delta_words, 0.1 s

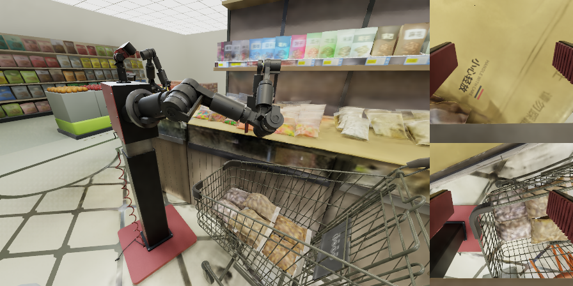R 214 338 872, 0 100 3, 62 2 -78, 86. L -398 209 1510, 24 96 16, -4 17 -98, 86. Camera 360, 0 40 91, 100 0 0

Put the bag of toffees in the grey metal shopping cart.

R left 2 up 2 away 3 ccw 1 L right 0
